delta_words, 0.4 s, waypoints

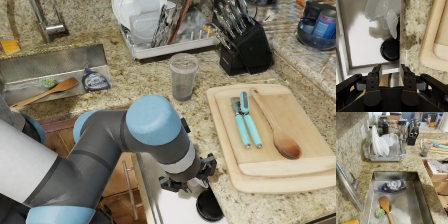R 68 534 276, 33 94 10, 90 -34 28, 35. Camera 782, 0 72 70, 100 0 0

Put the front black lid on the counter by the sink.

R right 15 down 137 away 8 tipaway 0 open 1
